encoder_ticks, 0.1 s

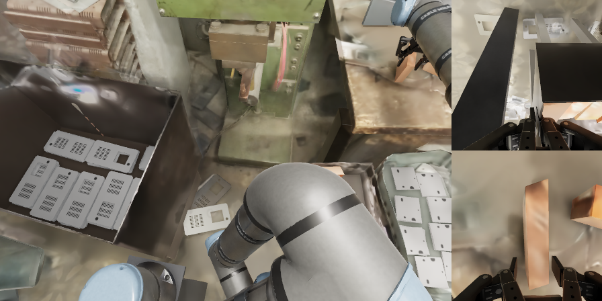R joints -88 -147 -46 -77 90 14, 844 -403 54, 1 0 -100, -21 -98 0, 53. L joints -144 -146 -144 57 73 -160, 95 -191 -98, 11 -64 -76, 99 17 0, 6. Camera 60 57 762, 45 14 -88, 18 -98 -7
1050,376,1525,1174,3072,2209,53,408,391,411,2696,2881,228,6

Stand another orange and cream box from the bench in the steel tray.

1051,369,1524,1177,3070,2205,13,408,391,411,2696,2881,228,0
